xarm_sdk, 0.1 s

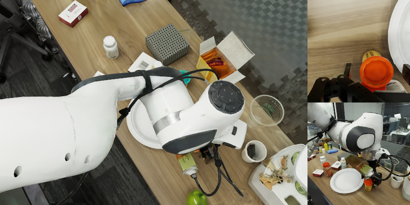R 677 -118 50, -2 0 -100, 17 98 0, 77. Camera 468 -210 833, 20 32 -93, 84 -54 0
arm.set_servo_cartesian([676.9, -118.0, 49.7, -179.9, -1.3, 170.1])
arm.set_gripper_position(797)

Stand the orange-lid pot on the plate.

arm.set_servo_cartesian([680.2, -118.7, 48.1, -179.8, -0.2, 170.1])
arm.set_gripper_position(384)
